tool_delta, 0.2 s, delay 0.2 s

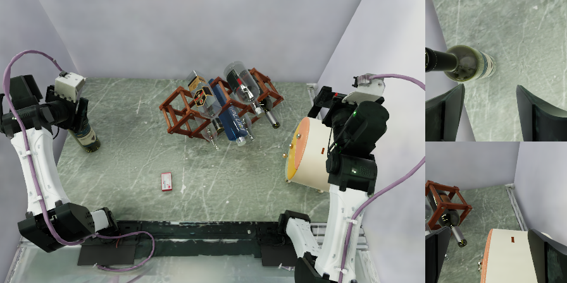R 353 525 454, 22 11 97, 98 1 -22, 87. L -400 659 487, 11 64 76, 94 19 -30, 59. Camera 947, 3 85 52, 100 -4 0

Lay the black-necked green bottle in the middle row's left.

R500500500500500500500 L487429507494493474499
